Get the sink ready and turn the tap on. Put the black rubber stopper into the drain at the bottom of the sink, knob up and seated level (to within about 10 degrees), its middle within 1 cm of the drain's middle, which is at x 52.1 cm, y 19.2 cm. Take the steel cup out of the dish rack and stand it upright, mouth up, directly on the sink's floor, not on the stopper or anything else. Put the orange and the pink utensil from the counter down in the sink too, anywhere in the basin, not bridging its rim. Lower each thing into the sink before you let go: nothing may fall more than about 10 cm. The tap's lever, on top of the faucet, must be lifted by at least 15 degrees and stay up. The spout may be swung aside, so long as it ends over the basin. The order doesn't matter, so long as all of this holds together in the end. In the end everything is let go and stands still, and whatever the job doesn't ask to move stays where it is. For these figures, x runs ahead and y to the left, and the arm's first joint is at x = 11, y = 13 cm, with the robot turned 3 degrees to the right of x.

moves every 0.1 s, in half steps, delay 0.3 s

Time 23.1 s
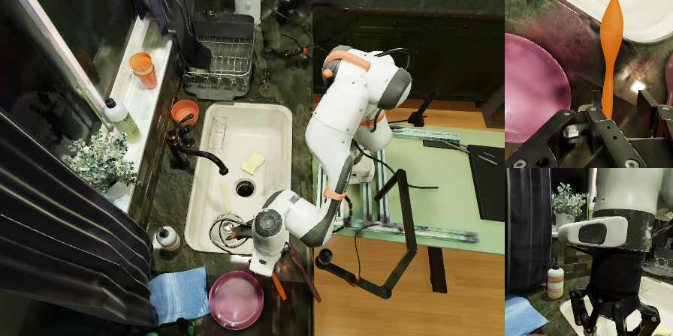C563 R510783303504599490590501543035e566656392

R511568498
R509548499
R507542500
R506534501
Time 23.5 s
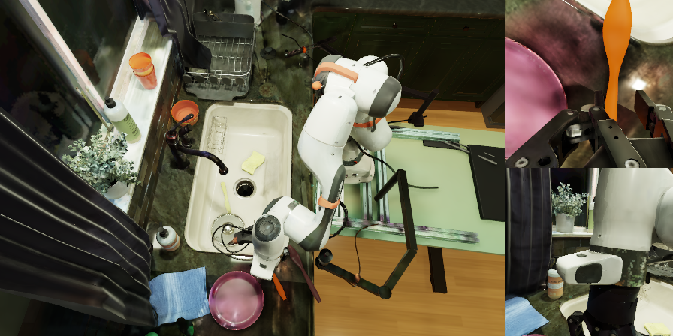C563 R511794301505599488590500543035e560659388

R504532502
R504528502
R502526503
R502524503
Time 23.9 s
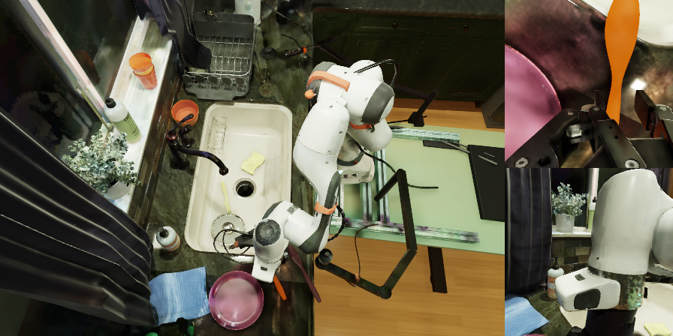C563 R512798301506599488590500544035e558661386

R500522504
R500520504
R499518503
R498512504
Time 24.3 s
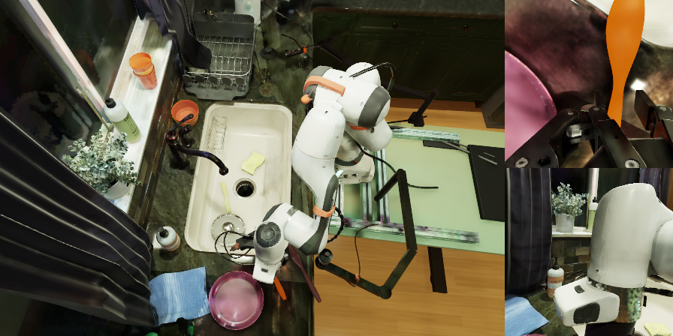C563 R513802300506599488589500545035e556663384

R498506504
R496502505
R496500505
R496500505
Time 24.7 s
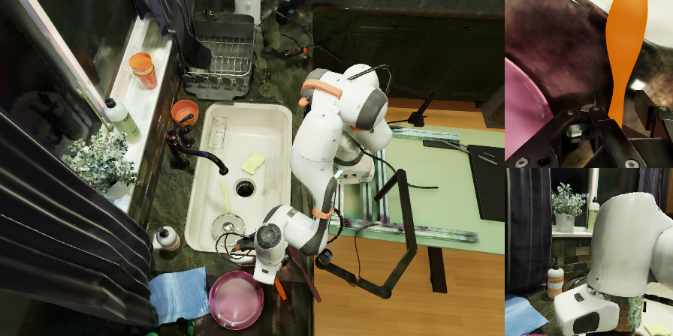C563 R513804300506599488589500545035e555664383

R498500504
hold
hold
hold
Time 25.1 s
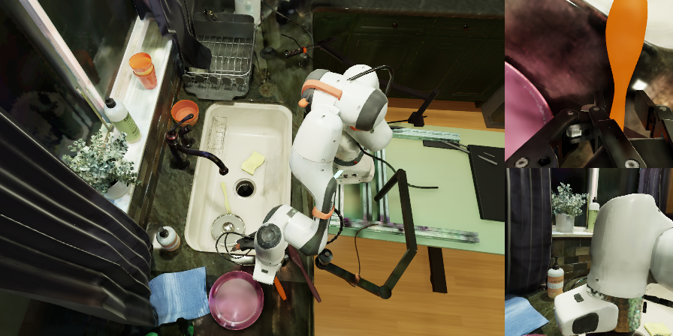C563 R512805300505599488590500543035e555664383

hold
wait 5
R501498502499500498465
R501498502499500498465
R501498502499500498468
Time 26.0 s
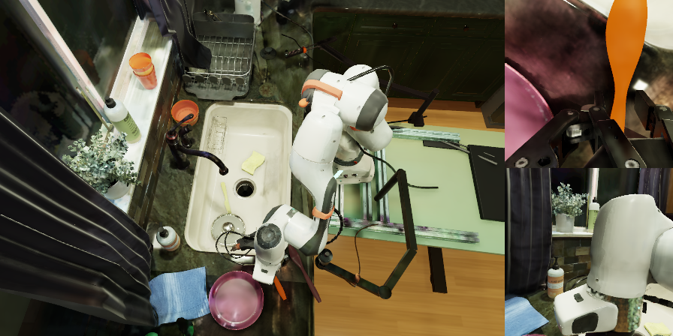C563 R512805300505599488590500543035e555664383

R501498502499500498477
R502500503499500498486
R502500503499500498486
R502500503499500498487
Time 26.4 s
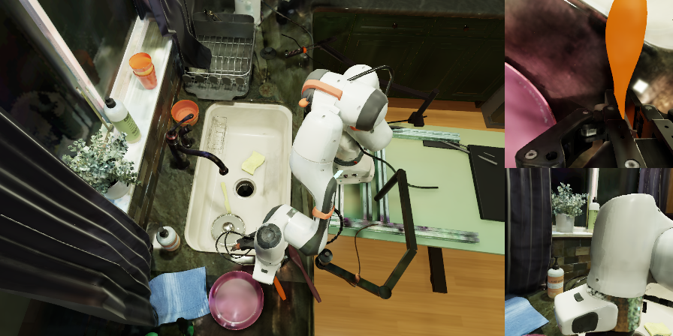C563 R512804300505599488590500543014e555664383

hold
hold
hold
hold
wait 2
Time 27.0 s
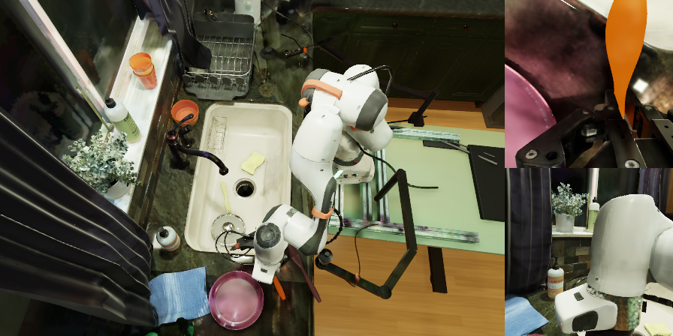C563 R512804301506599488591500542014e555664383

hold
hold
hold
hold
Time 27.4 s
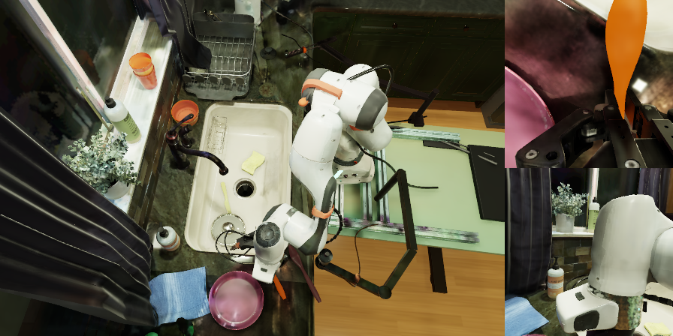C563 R513804301506599488590500543014e556662385

hold
R497458507
R494416513
R495412544501508502490
R495422574503516501490
R501446592504518500490
R506470603504520500490
R507486604504522500490
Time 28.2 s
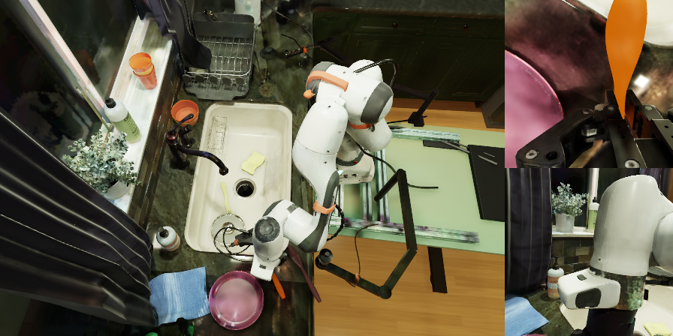C563 R511795303505599485592501539014e560659388

R506492603504522500490
R502494600503524501490
R498494601501524502490
R496494598499524503490
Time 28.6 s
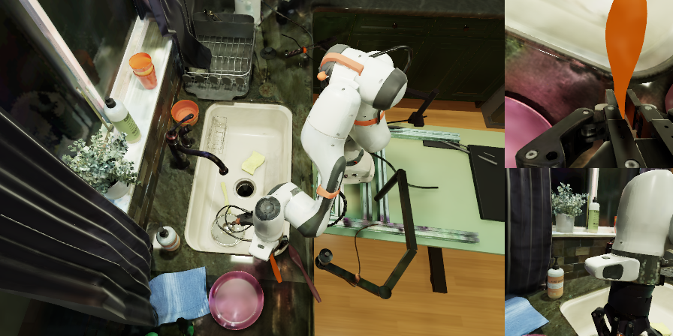C563 R511793320504599487596499527014e568654396

R496494598499524503490
R496494598499524503490
R494492594499524503490
R493500593499522503490
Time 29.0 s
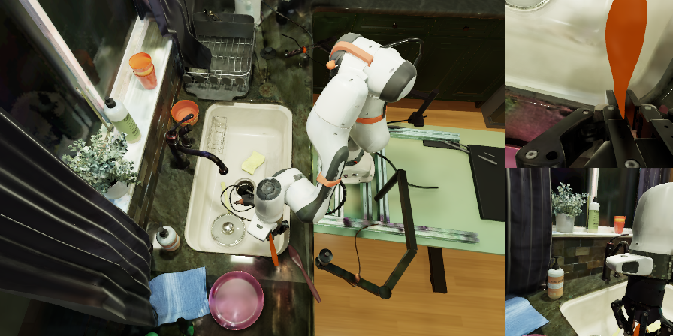C563 R511794335503599487599499515014e574652401

R490508592499522503490
R488516586499520503490
R484534575499514503490
R480550562499508503490
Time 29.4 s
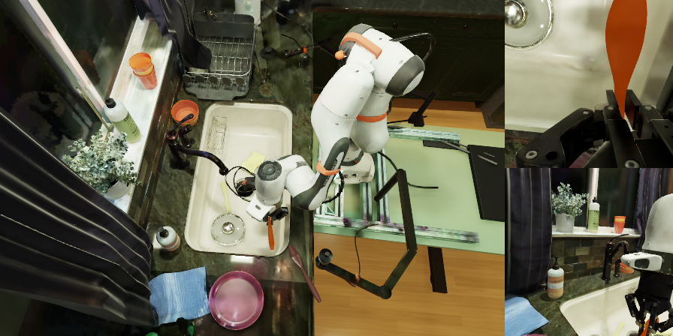C563 R511795347501599487600499504014e578651404

R477560550
R472578534500498500490
R467592519499494498490
R465598508499492498490
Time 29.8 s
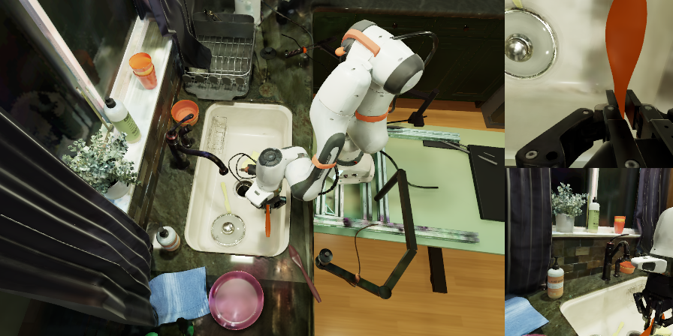C563 R509802360499599487600501498014e574651405

R461604501499490498490
R456608495501488497490
R455608489498488497490
R455610486498488497490
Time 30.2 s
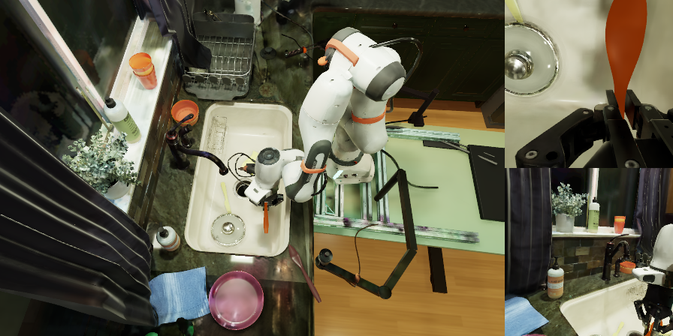C563 R508812364498599487600502501014e564655401

R455614486498488497490
R455612486498488497490
R455614486497486499490
R455614486497486499490
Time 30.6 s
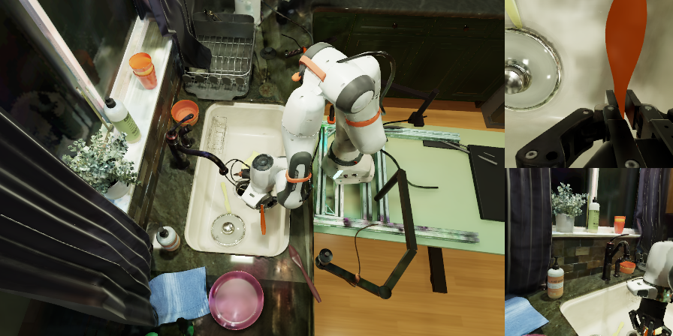C563 R504825366500599487600501507014e548663398

R456612487497486499490
R465586487497490499490
R468578487497492499490
R471570488497492499490
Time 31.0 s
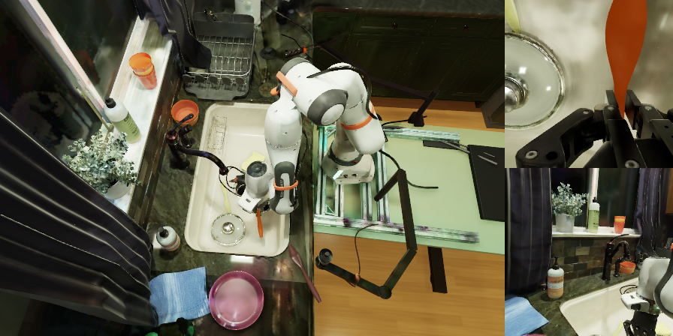C563 R500839366501599487599501513014e534673396

R472564489498492501490
R474560493498494501490
R477550493
R480544494
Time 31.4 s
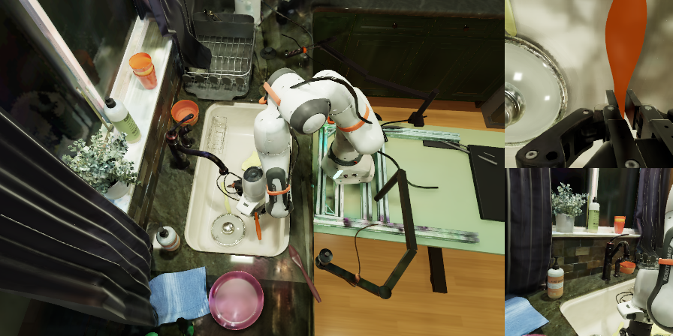C563 R498848366502599487599500516014e526682396

R481540496
R481538496
R483538496
R483540496
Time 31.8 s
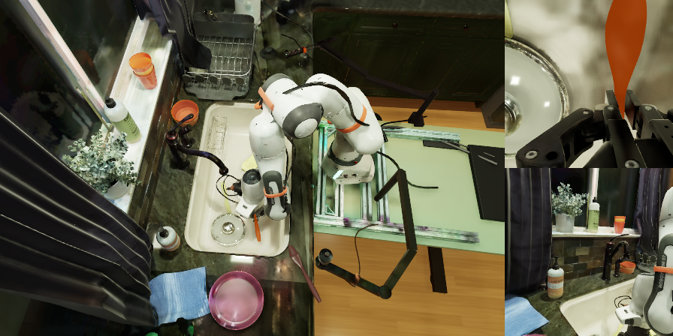C563 R498852366502599486599500516014e522686396

R483538496
R482532497
R482526497
R482522497
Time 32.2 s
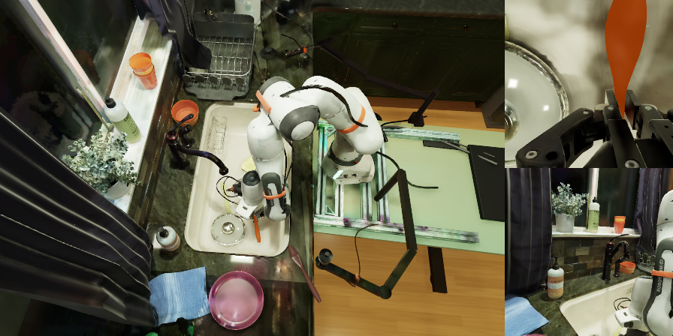C563 R498855365502599486599500516014e521689395

R485518498
R485518498
R487516499
R492512498
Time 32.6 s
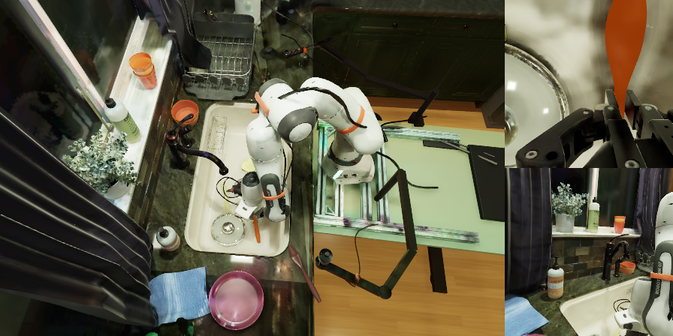C563 R497856365502599486599500517014e520691395

R496508498
hold
hold
R503498498
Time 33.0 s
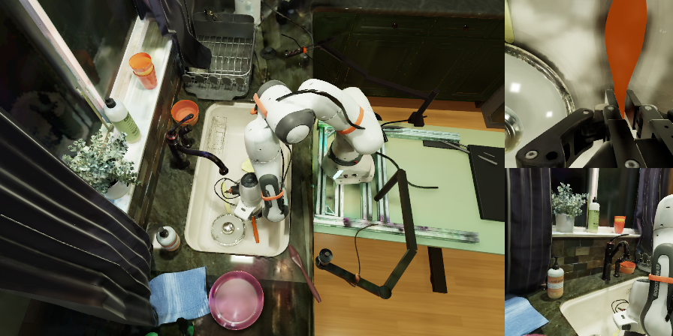C563 R495858365502599486598501518014e519692395

R503498498
R503498501
R503498501
R503498501
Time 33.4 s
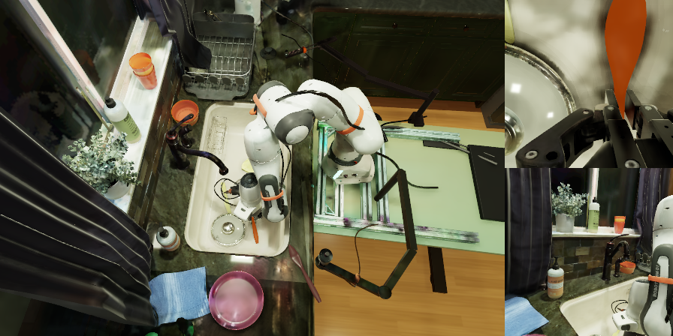C563 R495859365502599486598501517014e519692395

R503498501
R503498501
R503498501
R503498501502500499516
R503498501502500499516
R503498501502500499516
R503498501502500499508
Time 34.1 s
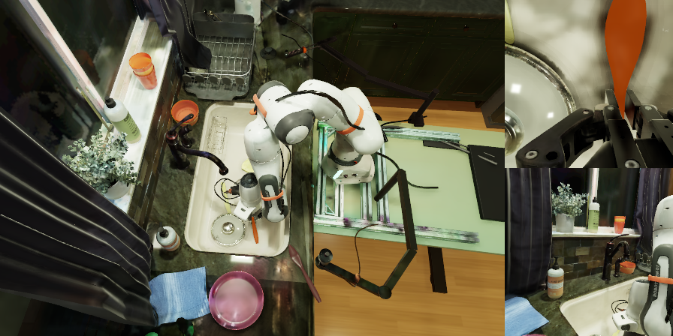C563 R495859365502599486598501517018e519692395

hold
R501496502
R501496502
R500496500
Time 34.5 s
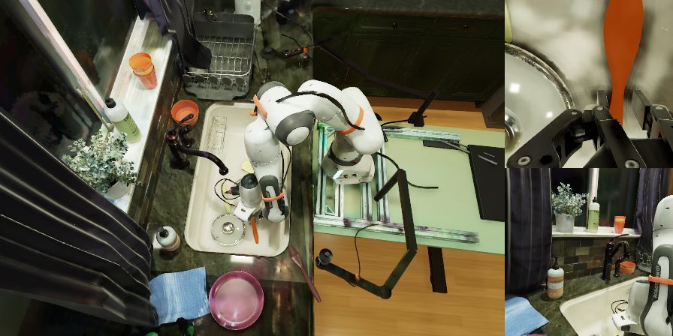C563 R496859365502599487598501517030e519692395

R500496500
R500496500
R500496500
R500496500
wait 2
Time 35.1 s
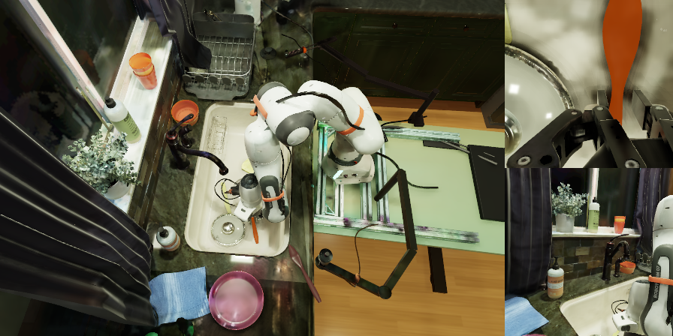C563 R496859365502599487598500517030e519692394

hold
hold
R502458499
R502418496
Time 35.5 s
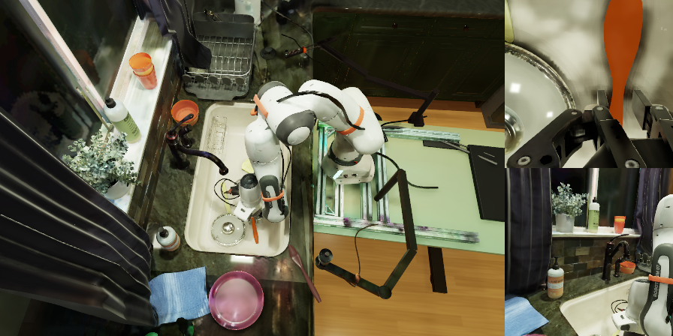C563 R495858365502599487598500517030e521690394

R507382481501496502500
R511360469504492502500
R518354458504490502500
R523354454506490501500
R525358453507490503500
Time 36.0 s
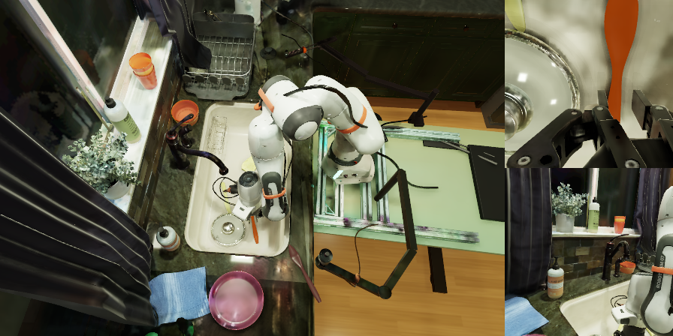C563 R495847363502599487598500519030e527682394

R522364457507490503500
R521368458507490503500
R520370461507490503500
R522374460504488502505
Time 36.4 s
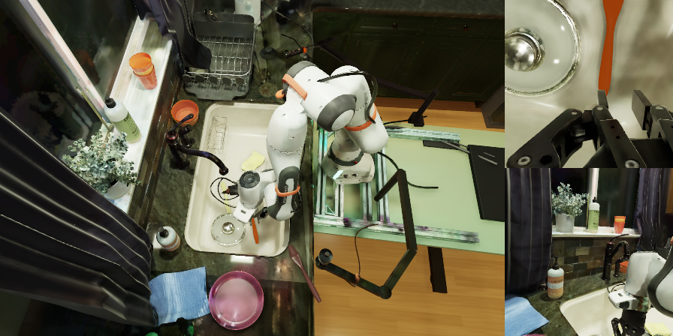C563 R498824352503599490597500524030e547665392

R524378456502488503505
R532386449501488502505
R538394445498488501500
R546404435496488500500
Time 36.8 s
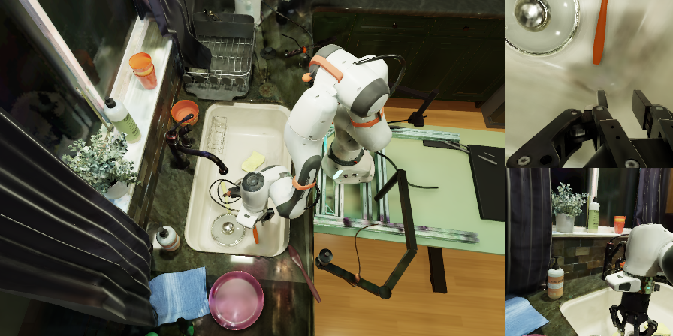C563 R501807344503600491596499528035e561657395

R550410426493488500500
R556418417489488498500
R561424409486490497500
R561428406485490495500
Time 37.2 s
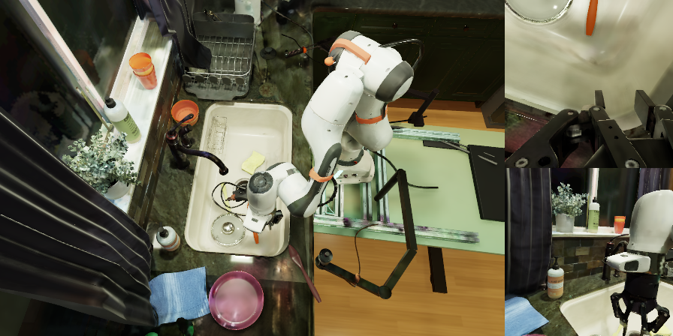C563 R510790333505599489594499534035e574652402

R561430406485490495500
R560430405485488495500
R559430403485488495500
R536452430489492498500
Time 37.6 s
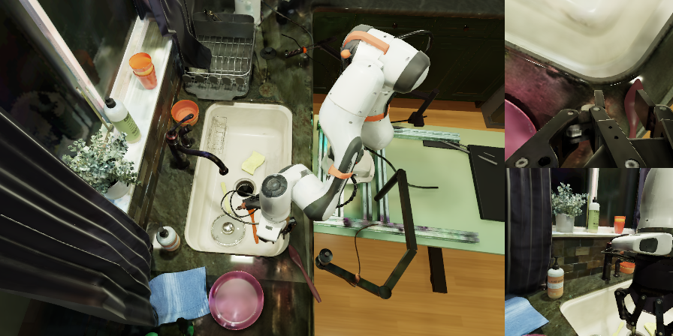C563 R522779320508598482592500539035e581650405

R514474458494496499500
R494494480
R486502490
R486502490
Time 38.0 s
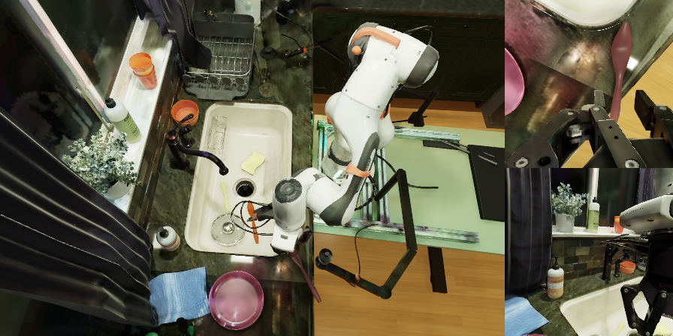C563 R529771311510597477590500543035e585650407

R485502488
R486504490
R487506491
R490506495
R495506496
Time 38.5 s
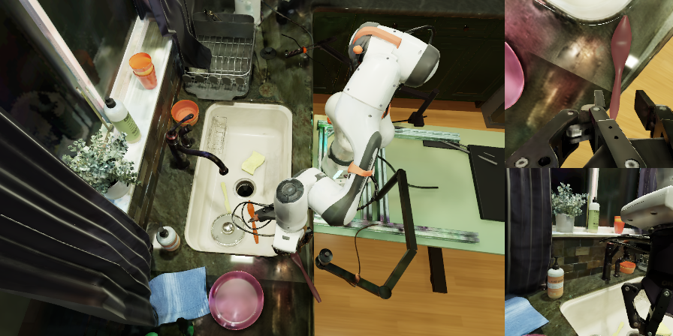C563 R529770310510597477591501542035e585650407

R498502497
hold
hold
hold
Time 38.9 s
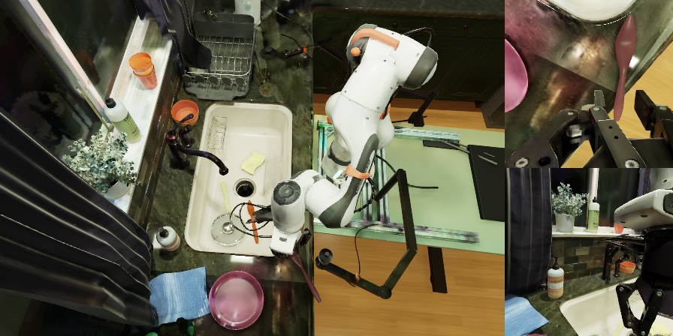C563 R528771309511597477591500542035e584650406

hold
hold
hold
hold
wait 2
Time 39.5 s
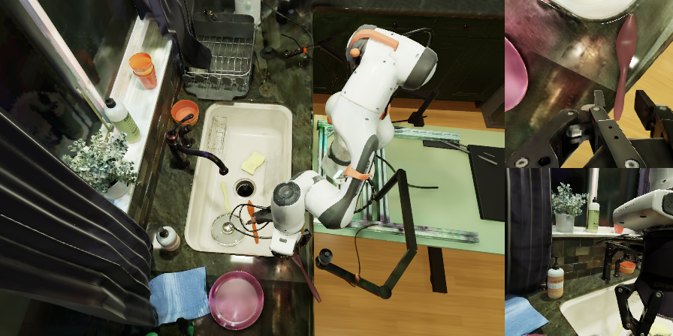C563 R528771309511597477591500542035e583650405

R514524496
R527550487
R532562484
R538580478498498501500
R540588474
R538582474
R539586472
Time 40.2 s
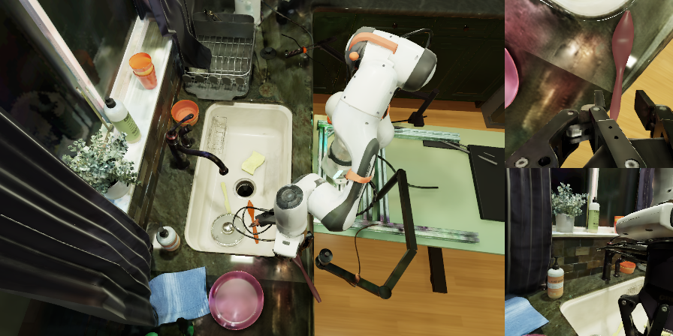C563 R532778307512597477590499543035e581651402

R537584472
R533580474
R524560482
R516552485
